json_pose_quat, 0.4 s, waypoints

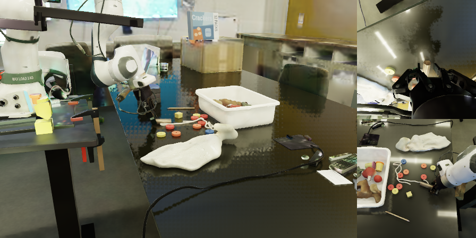R 480 82 18, 33 -11 -94, 31 95 0, 49. Camera 195 -1127 463, 30 90 -33, 95 -31 0
{"arm": {"position": [0.480, 0.082, 0.018], "rotation": [0.173, 0.154, 0.972, -0.027], "gripper": 0.049}}

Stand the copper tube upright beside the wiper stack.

{"arm": {"rotation": [0.174, 0.153, 0.972, -0.027], "gripper": 0.006}}
